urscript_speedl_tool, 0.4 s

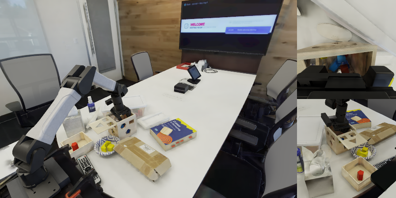R -153 544 768, 9 98 19, 76 -19 62, 45. Camera 640, -1 45 89, 100 2 0

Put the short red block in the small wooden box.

speedl(in_tool([-0.007, -0.007, 0.045, 0.03, 0.02, -0.01]), a=5)
rq_move(101)
